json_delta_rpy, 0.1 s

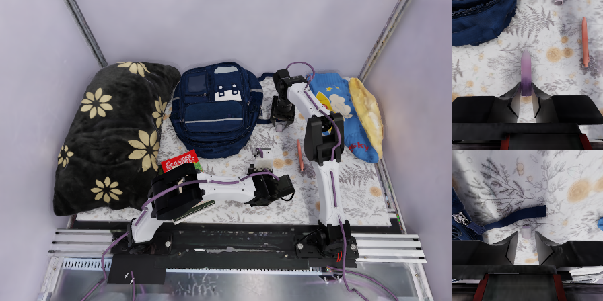R 488 -193 27, 24 -7 -97, -16 -99 3, 41. L 231 -94 38, 79 -3 -61, 0 -100 5, 23. Camera -186 4 946, 51 2 -86, 2 -100 -2

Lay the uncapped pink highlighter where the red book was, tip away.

{"right": {"position": {"x": 0.3, "y": 0.3, "z": 0.2}, "grip": 0.52}, "left": {"position": {"x": 0.3, "y": -0.1, "z": 0.6}, "grip": 0.00}}
